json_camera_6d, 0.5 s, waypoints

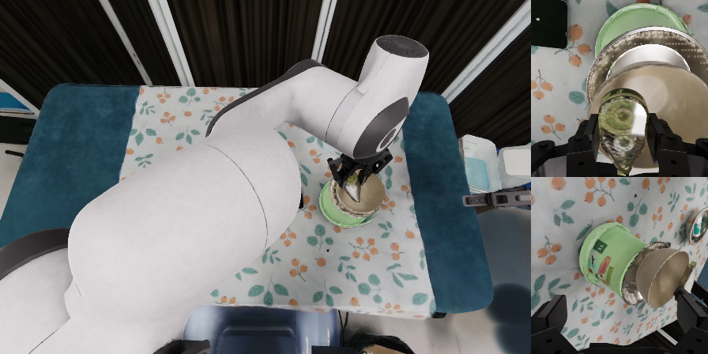R 433 48 602, -70 13 70, -71 -1 -71, 85. L 199 7 657, 4 56 83, 98 -17 6, 35. Camera 828, 1 -36 -93
{"right": {"position": [0.433, 0.048, 0.602], "rotation": [0.090, 0.991, -0.097, -0.706, -0.005, -0.708], "gripper": 0.085}, "left": {"position": [0.199, 0.007, 0.657], "rotation": [-0.174, -0.810, 0.561, 0.984, -0.168, 0.062], "gripper": 0.035}}

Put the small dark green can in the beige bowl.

{"right": {"position": [0.433, 0.048, 0.602], "rotation": [0.090, 0.991, -0.097, -0.705, -0.005, -0.709], "gripper": 0.085}, "left": {"position": [0.223, 0.005, 0.647], "rotation": [-0.168, -0.811, 0.560, 0.985, -0.158, 0.067], "gripper": 0.000}}
